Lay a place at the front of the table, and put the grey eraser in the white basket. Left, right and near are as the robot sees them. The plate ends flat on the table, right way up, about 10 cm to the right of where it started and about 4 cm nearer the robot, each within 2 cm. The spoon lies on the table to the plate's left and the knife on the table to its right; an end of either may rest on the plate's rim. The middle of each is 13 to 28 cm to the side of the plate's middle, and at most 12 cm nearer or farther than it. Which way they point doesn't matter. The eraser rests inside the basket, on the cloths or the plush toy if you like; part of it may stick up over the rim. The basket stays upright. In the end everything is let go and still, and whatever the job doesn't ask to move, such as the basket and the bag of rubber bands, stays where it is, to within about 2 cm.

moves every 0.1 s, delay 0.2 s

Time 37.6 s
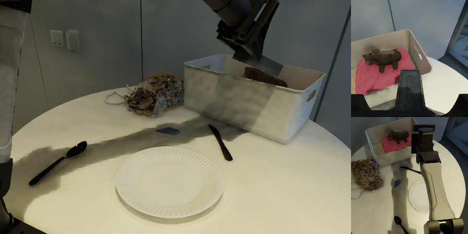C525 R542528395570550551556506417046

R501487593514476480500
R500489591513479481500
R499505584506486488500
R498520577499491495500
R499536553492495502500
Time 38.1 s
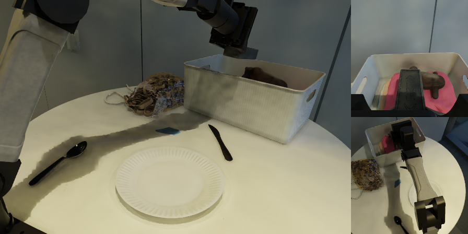C525 R542531429556533576579504439046

R499552528485498507500
R500559506482501510500
R504558496482503510500
R503548494485503508500
R502537494488503506500
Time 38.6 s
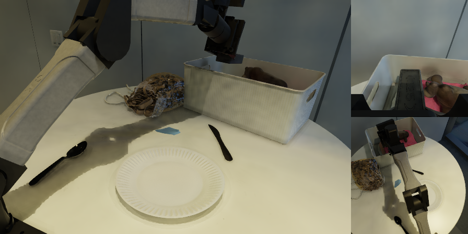C525 R541541450548538579585502448046

R501527495491503504500
R502521497493503503500
R502516497495503502500
R501515497495503501500
R500515496495502501500
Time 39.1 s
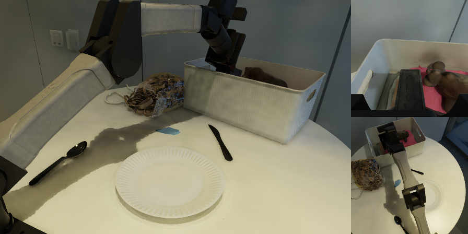C525 R542550450545548575585503447046

R501514497496502501500
R501513497496502501500
R501513497496502500500
R501512498497502500500
R501509499
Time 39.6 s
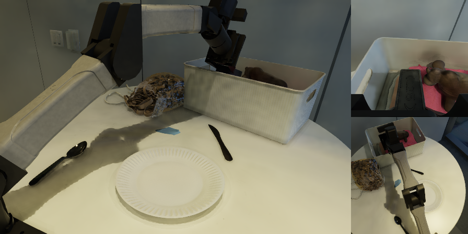C525 R542551449545549574584503447046

R500509499
R500508499
R499508500
hold
R500499501
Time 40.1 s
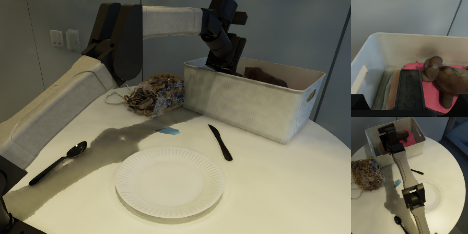C525 R542553448547551572583501445046

R500497501
R500496501
R499496500
R500496500
R499496500
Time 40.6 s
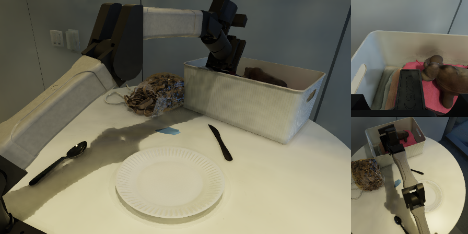C525 R543555448547551572583501445046

R499496500
R499496500
R499496500
R499496500
R499496500
R499496500
R499496500
R499496500500500500519
R499495500500500500519
R499489500501500499514
R499484500
R499472500503500497500
R499461499505500495500
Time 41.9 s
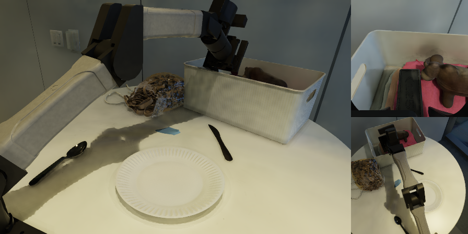C525 R542555448547552572583501445063

R497449498507500494500
R495434495510500493500
R488423482512503499500
R482420470512506506500
R480438462512512520500
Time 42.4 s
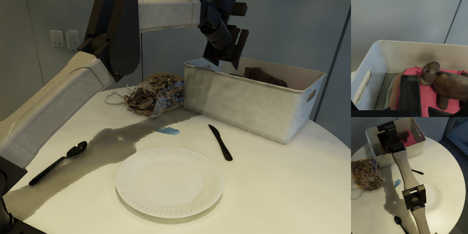C525 R541545447548548573583501445063

R481462455511517533500
R482489450509521542500
R481504450507523546500
R478507452506525547500
R475503455507526545500
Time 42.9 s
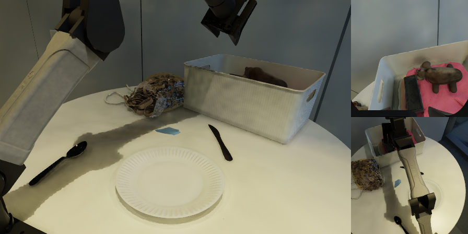C525 R536525433550550571568527432063

R476502458507529543500
R478502459507531540500
R481510462505533539500
R484521465503534539500
R489531471501536538500
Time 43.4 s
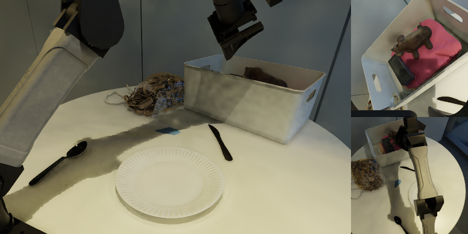C525 R531530416543570557520554418063

R491537473499538538500
R495539477497540535500
R499543480495542534500
R504552483492544532500
R506561485490546532500
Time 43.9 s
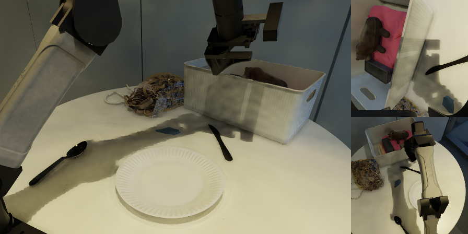C525 R526538407532585542463552423063

R509560486489547528500
R510554487489549524500
R512549488489548519500
R512548490489548517500
R511551492489538514500
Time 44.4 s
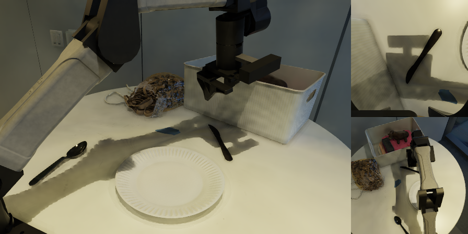C525 R527558402516597519416523451063

R510552492489529511500
R507545493491518508500
R505536495494510506500
R505521498497506503500
R505512499498504501500
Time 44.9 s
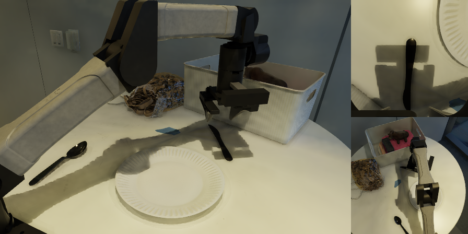C525 R529574399504600503401505484063

R505508500499503500500
R504509499
R504510499
R504510499
R503510499
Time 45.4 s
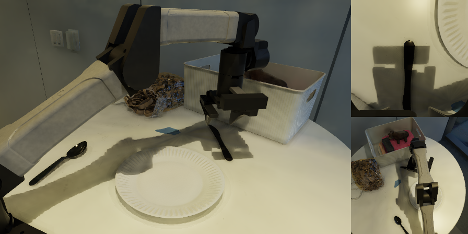C525 R529576399503600502401504486063

R503508500
R503504501
R503500501
R502498501
R501498500
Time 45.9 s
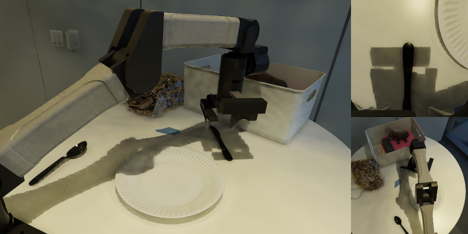C525 R530579398502600500401502488063

R500498501
R500498501
R500498501
R500498500
R501498500
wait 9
R501505497500500500487
R502510494499500501487
R503516492499501501495
R504517492499501500507
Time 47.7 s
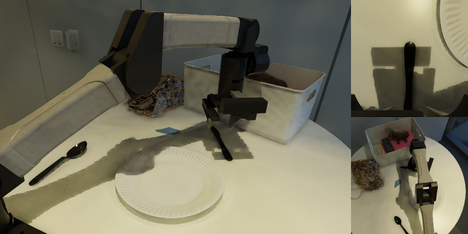C525 R530579399503600500401503488049

R504515492
R506507495
R508501498502500497500
R508497498502500496500
R507498498502500497500
